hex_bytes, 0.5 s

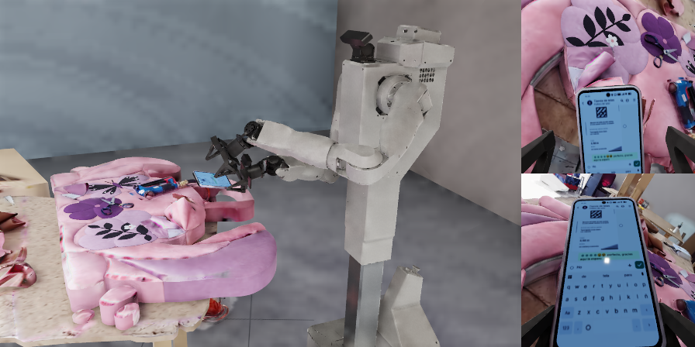R -138 682 1786, -91 17 -37, -41 -47 78, 78. L -179 595 1707, -76 65 2, -38 -48 79, 89. Base. Camera 946, 0 34 94, 100 0 0

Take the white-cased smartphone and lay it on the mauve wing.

85775C7F97FF8018014167FE81281A7FC8077FF02D800800800
